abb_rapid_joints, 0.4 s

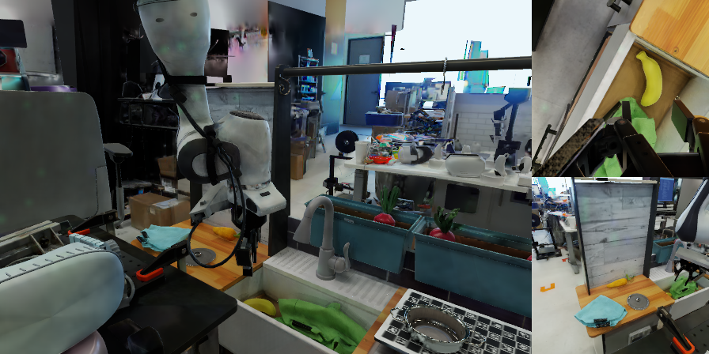R joints -20 46 5 -123 20 174 23, 516 -135 68, 9 9 -99, 85 51 12, 40. Camera 23 -598 459, 74 62 -26, 64 -77 0
MoveAbsJ [-19.5,46.3,5.0,-123.3,20.1,173.6,23.2], vmax, fine, tool0;
g_MoveTo 40.1;

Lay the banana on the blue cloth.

MoveAbsJ [-17.6,46.8,4.0,-119.9,20.0,173.3,24.9], vmax, fine, tool0;
g_MoveTo 39.9;
